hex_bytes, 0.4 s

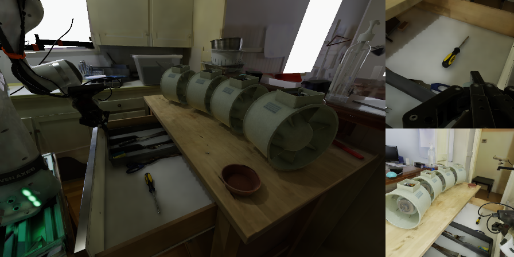R -356 311 586, 71 49 -50, -56 -3 -83, 0. Camera 321, 1 45 89, 100 -3 0

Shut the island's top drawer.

71992B5E59DE8D273EFF1
